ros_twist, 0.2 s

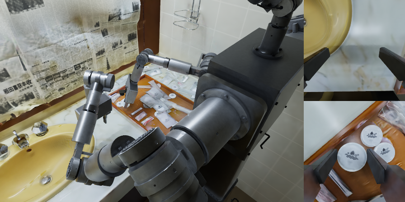R 600 30 46, 21 27 -94, 77 -63 -1, 43. L 512 266 113, 12 -1 -99, 1 -100 1, 77. Camera -133 549 864, 53 -52 -67, -71 -71 0

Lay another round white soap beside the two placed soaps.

right_twist: {linear: {x: -0.002, y: 0.010, z: -0.001}, angular: {x: -0.01, y: 0.00, z: 0.03}}
right_gripper: {position: 0.032}
left_twist: {linear: {x: 0.000, y: 0.000, z: 0.000}, angular: {x: 0.00, y: 0.00, z: 0.00}}
left_gripper: {position: 0.076}
